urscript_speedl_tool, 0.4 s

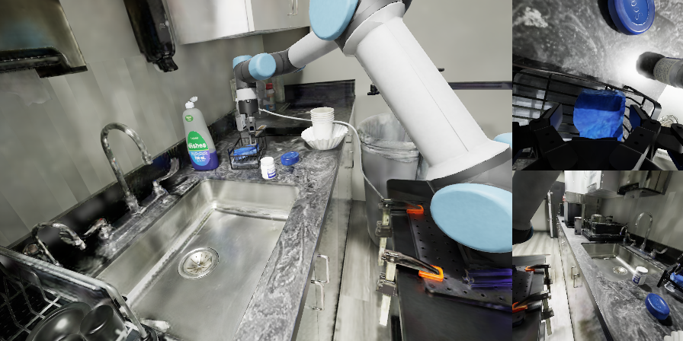R -64 341 906, -3 97 -24, 10 -23 -97, 78. Camera 574, -7 46 89, 99 15 0

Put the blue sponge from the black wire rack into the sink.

speedl(in_tool([0.001, 0.001, 0.009, 0.00, 0.00, 0.00]), a=5)
rq_move(19)
